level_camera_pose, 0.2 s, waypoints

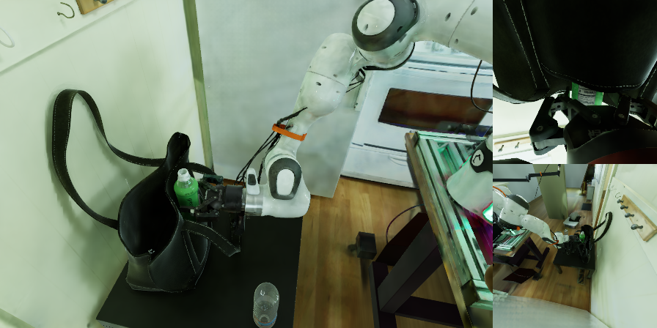R -174 609 500, -100 -6 3, -3 3 -100, 85. Camera 869, 0 70 72, 100 0 0
R456652375400494503497503400085

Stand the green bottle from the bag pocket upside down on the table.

R456653375400495505495500400044
